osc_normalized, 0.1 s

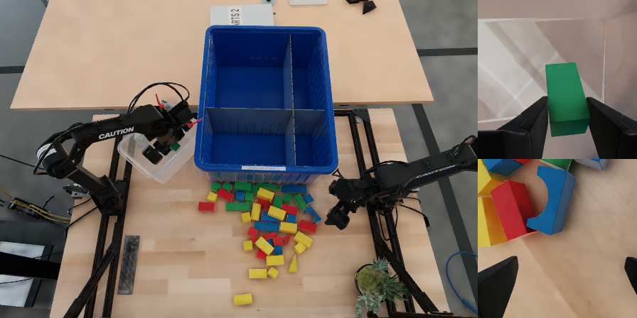R -52 -288 51, -20 38 -90, 70 -59 -40, 80. L 200 256 99, 24 2 -97, 73 -66 17, 29. Camera -304 22 1037, 42 0 -91, -2 -100 -1

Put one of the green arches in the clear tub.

[0.000, 0.000, 0.000, 0.000, 0.000, 0.000, -1.00, 0.001, 0.001, -0.031, 0.000, 0.000, 0.000, 0.99]
